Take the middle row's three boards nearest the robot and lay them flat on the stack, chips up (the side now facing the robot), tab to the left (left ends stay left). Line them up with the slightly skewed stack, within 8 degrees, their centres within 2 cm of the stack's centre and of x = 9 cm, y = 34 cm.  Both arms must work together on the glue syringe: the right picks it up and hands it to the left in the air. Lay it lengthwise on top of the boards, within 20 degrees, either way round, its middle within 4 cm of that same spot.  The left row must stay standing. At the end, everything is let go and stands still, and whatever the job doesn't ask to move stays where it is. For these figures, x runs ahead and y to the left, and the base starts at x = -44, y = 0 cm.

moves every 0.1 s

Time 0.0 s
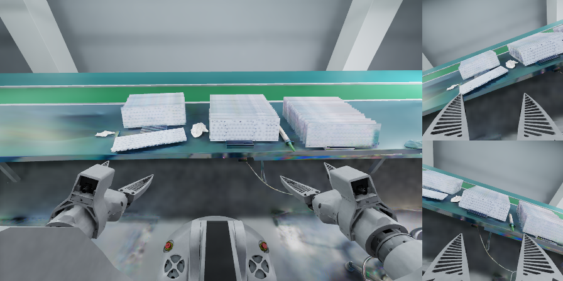C536 R569596338498534594594468514118e549560177 L442594339499533594594531490118e391534198 E500536

R498502503498497499500 L502498498502502502500 B500500499 E498497
R495505506496495498500 L504496496504503503500
R492506512494490495495 L509495492507506505500e505495490
R489508516492487493495 L512493490510508507500e508496487
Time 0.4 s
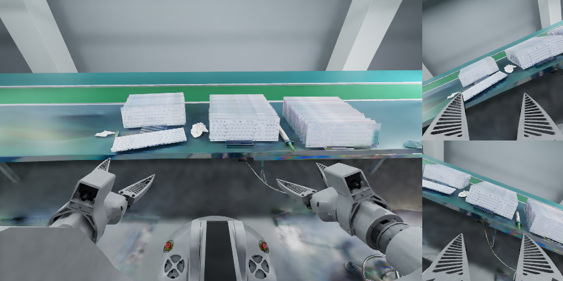C536 R566600340490543590591467526115e557570184 L445592338504525597591538487118e391532197 E500536

R488506520491485492488 L510493488511508508494
R488505522491485492490 L510493488511508508494
R489504523492485492486 L511493488511509508492e508502489
R490506522492485492491 L512492489512509508500e512506485
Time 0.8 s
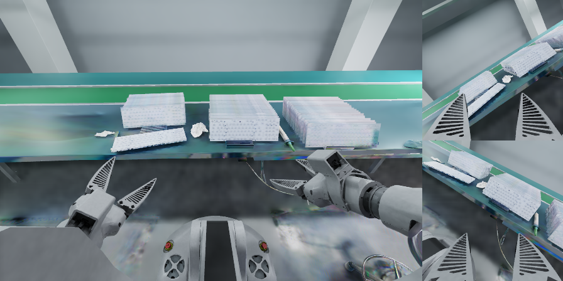C536 R561604347476557579579464550097e580588207 L449588334514510599584552483109e393531194 E500536

R491507522491485492486 L509491490512508508493
R490507522491485492491 L510490490512508508500
R491507522491485492486e549494574 L511489490512509509493e507508494
R490508521491485492491 L512489490512509509495e509511491
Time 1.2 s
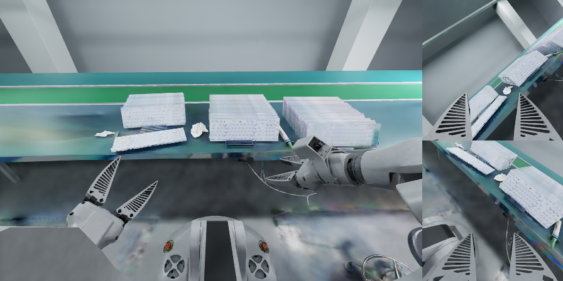C536 R556609353466570563562466571078e601589235 L454585329525496597575564483099e395534192 E500536

R491507522491486492485 L509489490512508508493
R492507522491486492490 L510488490512508508500
R495504520491487492486 L511488490513509509493
R497500518491487492491e530458560 L512489490513509509495e505514498
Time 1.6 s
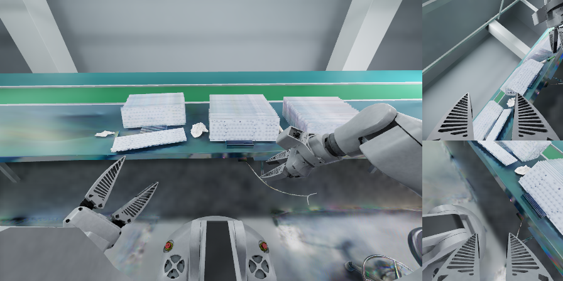C536 R550615357462582543543474587058e612580260 L458580325538484591564576487090e395537192 E500536

R503492509489489492488e530450557 L512489491512509508493e507515496
R514484505489493491493 L510489491512509508500
R513480500488494493493 L510489490512509509493
R511479498487495493500 L511489490512509509495
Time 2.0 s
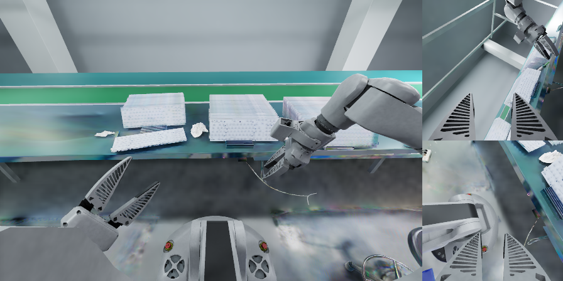C536 R551614355466591523530488595048e620564277 L462577322550476584554584492082e396541193 E500536

R511479498487495493494e512438542 L512489490512509508493e501512504
R513474502489495493495 L512489490512509508500e503514503
R513471506490494493494 L511488490513509508493
R509470505489493494500e497431535 L511489490513509509495
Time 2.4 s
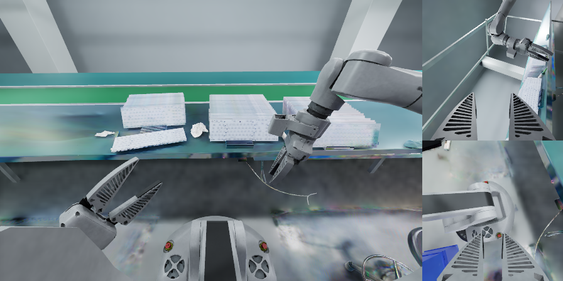C536 R555612347475597495520511597039e622541293 L467573317564470570541591502071e396546195 E500536

R507470505489493494494e491427534 L511489490512509509493
R507469505488493493495e484424534 L512489489512509508500e501511506
R507469505488493493494e476421533 L512490489512509508493e502514505
R505469505489492493500e467420531 L510489490512509508495
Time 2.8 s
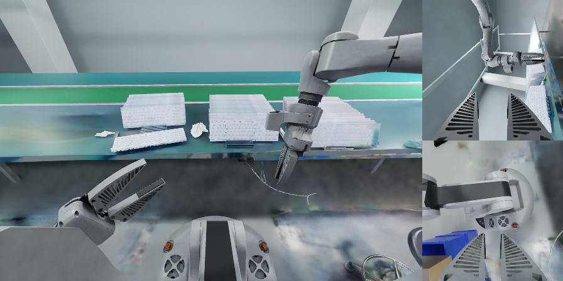C536 R558608342483595473514530594032e618519303 L471569313575468558532594512063e395549198 E500536

R504472507491492494494 L511489490512509509493
R503476506492491494500 L512490489512509509500e499510509
R503481502500494494494e469443506 L513489488512509508493e501512508
R503482505510495495500 L512487489512509508495
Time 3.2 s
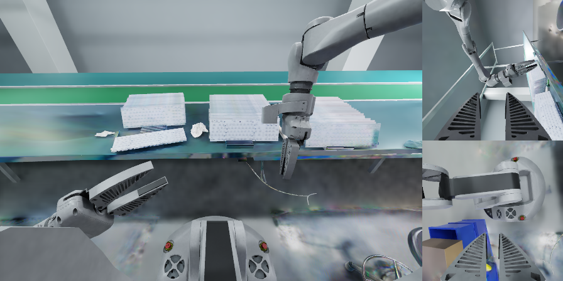C536 R560600341494593463508538592024e604493310 L475565309586470542521594525052e394552202 E500536

R504486497514497497500 L509490492510507507492
R507489494516500498500 L508493493507506505494
R506490495514501499500 L505497495504504502500e503509503
R505492495510501499500e513485478 L502498497e505510499
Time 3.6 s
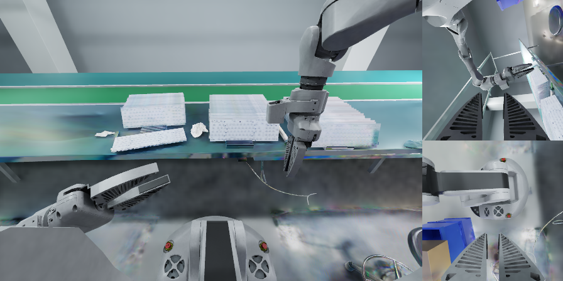C536 R562597340497598481508519598023e611485301 L478563307590472533517593532045e393553205 E500536

R503496497505501499500e505490489 L500498500
R501497499
hold
hold
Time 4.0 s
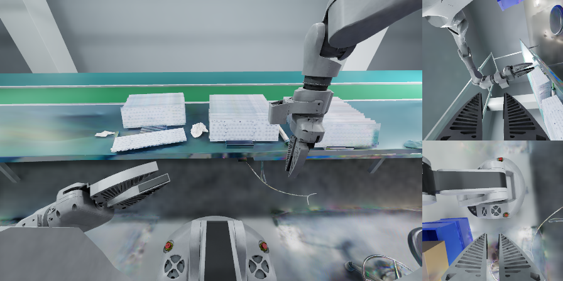C536 R563596339498599484508516598023e612483299 L478563307590471533518593533045e394554205 E500536

hold
B505501501
B510501502
B515501502
B519501502
B520501502
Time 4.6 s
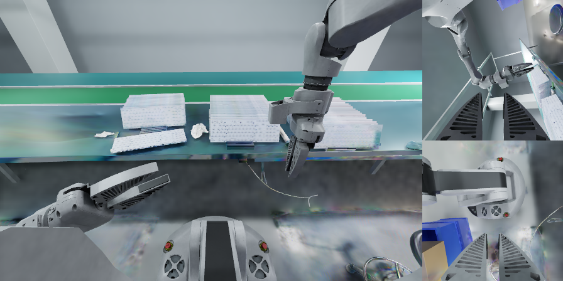C536 R562596340498599484509516598023e612483299 L478563308590472533517593532045e394554205 E500536

B521502503
B521502503
B521502503
B522502503
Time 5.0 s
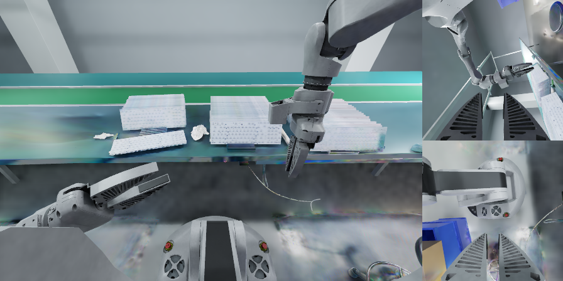C536 R556596341498599484510516598023e604482300 L471562310590472532518593532045e385554209 E500536

B522503503
B522503503
B522503503
B521503503
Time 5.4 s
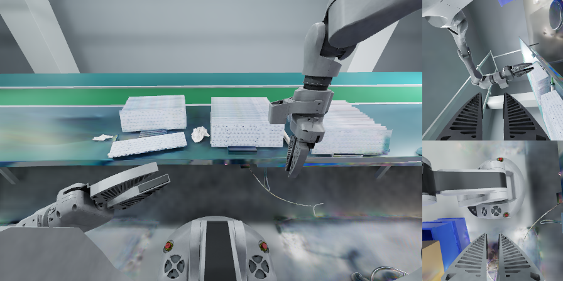C536 R560596339498599484509516598023e609483298 L475563308590472532518593532045e390554206 E500536

B521503503
B521503503
B521503503
B522503503
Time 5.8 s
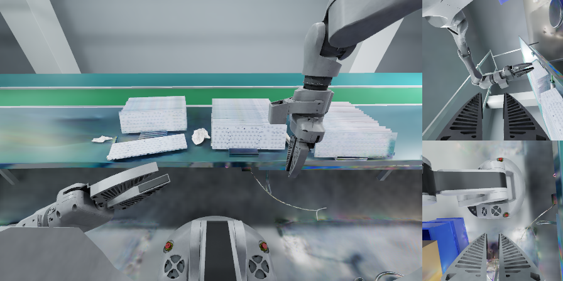C536 R563595340498599484509516598023e612482299 L478562308590472533518593532045e394553206 E500536

B522503503
B522503503
B522503503
B522503503
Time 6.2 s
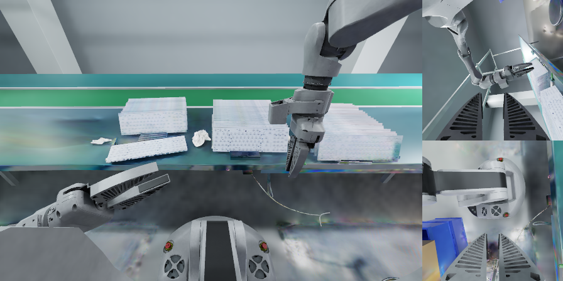C536 R562596339498599484508516598023e612482298 L478562306590472533517593533045e394554204 E500536

B521503503
B521503503
B521503503
B521503503
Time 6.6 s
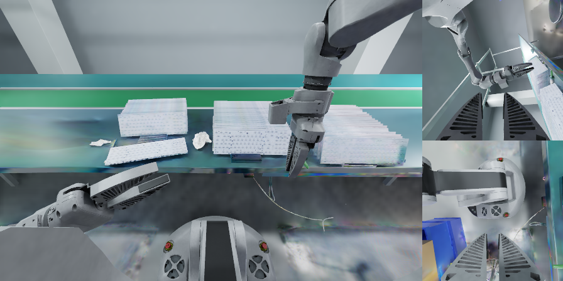C536 R557593338498599484509516598023e606480298 L472560306590472533518593532045e388551204 E500536

B522503503
B522503502
B522503502
B522503503
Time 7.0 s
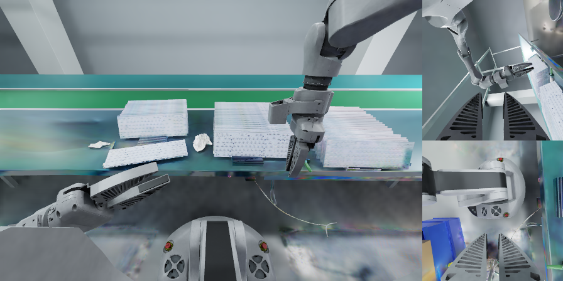C536 R561596338498599484509516598023e610483297 L476563307590472532518593532045e391554205 E500536

B521503503
B521503503
B521503503
B521503503
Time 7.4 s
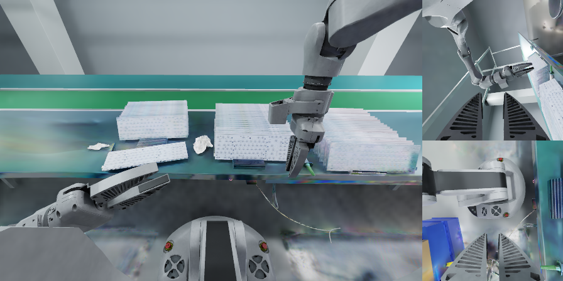C535 R564595338498599484508516598023e613481297 L479561306590472533517593533045e396553203 E500536

B522503503
B522503503
B522503503
B522503503
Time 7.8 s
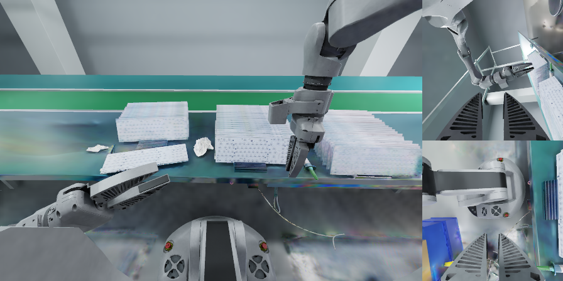C536 R563595341498599484507516598023e613482301 L479562308590472534517593533045e397553205 E500536

B522503503
B521503503
B521503503
B521503503
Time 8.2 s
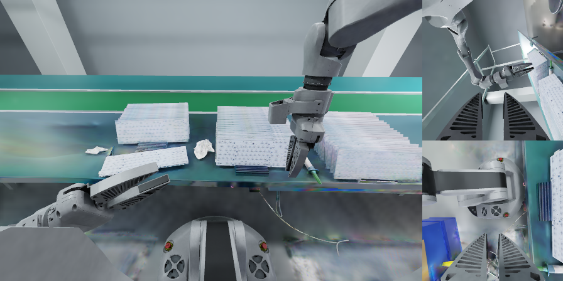C536 R561595337498599484509516598023e610481296 L476561306590472532518593532045e391553204 E500536

B521503503
B522503503
B522503503
B522503503
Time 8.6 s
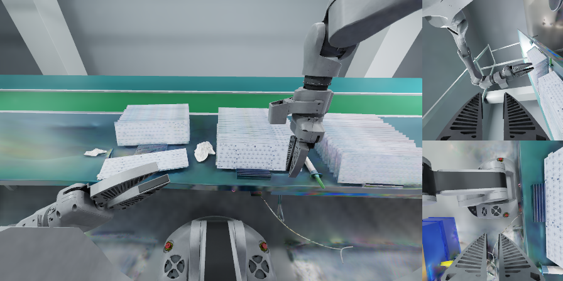C536 R560594342498599484510516598023e609481300 L476561311590472532518593532045e390553209 E500536

B522503503
B522503503
B522503503
B522503503
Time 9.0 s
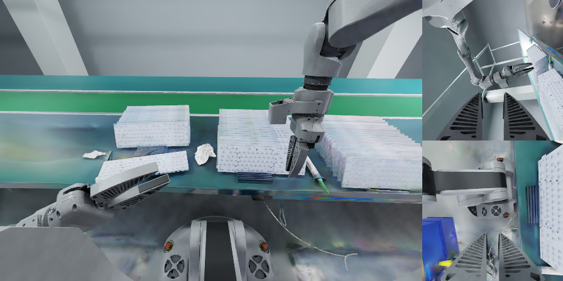C536 R562594338498599484509516598023e611481297 L477561306590472532518593532045e392552204 E500536

B521503503
B521503503
B521503503
B521503502
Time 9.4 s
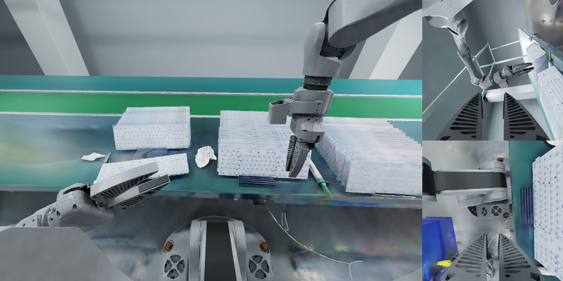C536 R561595338498599484509516598023e610482298 L476562307590472533518593532045e391553205 E500536

B522503502
B522503503
B522503503
B522503503
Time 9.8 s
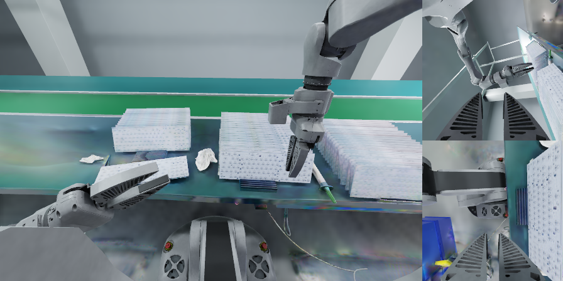C536 R560593337498599484509516598023e609480296 L475560306590472533518593532045e391552204 E500536

B522503503
B522503503
B521503503
B521502503
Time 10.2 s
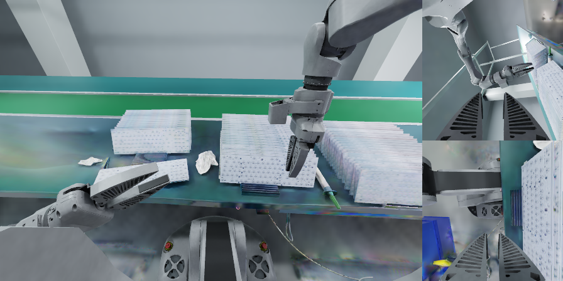C536 R561595339498599484509516598023e610482298 L476562307590472533518593532045e392554205 E500536

B521502503
B522502503
B522503503
B522503503
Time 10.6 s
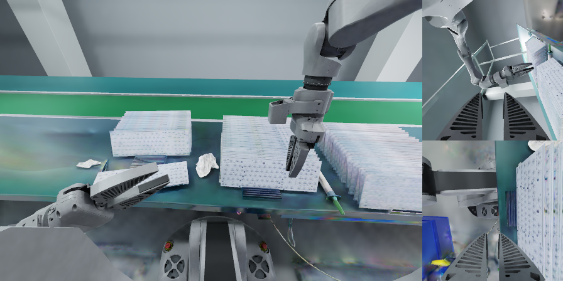C537 R560600338498599484509516598023e609487297 L475567306590472533518593532045e391558204 E500536

B522503503
B522503503
B522503503
B522503503
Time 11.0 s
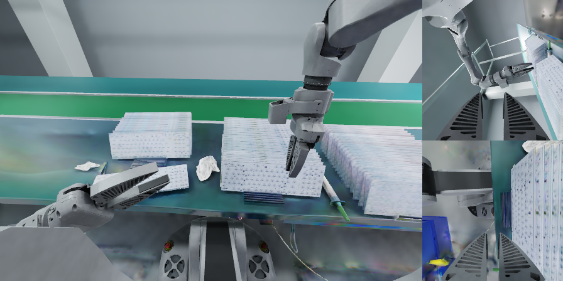C536 R565594341498599484509516598023e614480299 L480560309590472532518593532045e395552208 E500536

B521503503
B521503503
B521503503
B521503502
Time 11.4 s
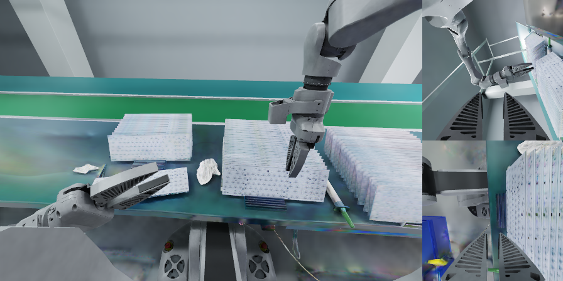C536 R561595338498599484510516598023e610481296 L476562307590472532518593532045e390553206 E500536

B522503503
B522503503
B522503503
B522503503
